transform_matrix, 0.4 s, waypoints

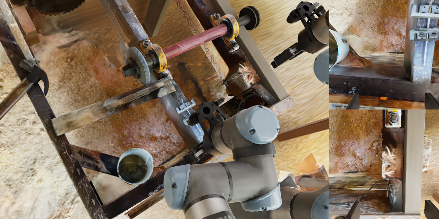R 436 -418 165, -1 1 -100, 1 -100 -1, 87. L 327 -45 94, 0 1 -100, 8 -100 -1, 88. Camera 371 275 857, 13 -35 -93, -49 -84 25
right matrix: 1.000 0.007 -0.008 0.436 0.007 -1.000 0.008 -0.418 -0.008 -0.008 -1.000 0.165; gripper: 0.087
left matrix: 0.997 0.082 0.001 0.327 0.082 -0.997 0.007 -0.045 0.002 -0.007 -1.000 0.094; gripper: 0.088

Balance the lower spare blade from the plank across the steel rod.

right matrix: 1.000 0.007 -0.008 0.436 0.007 -1.000 0.008 -0.418 -0.008 -0.008 -1.000 0.166
left matrix: 0.998 0.065 0.001 0.252 0.065 -0.998 0.008 0.016 0.001 -0.008 -1.000 0.095
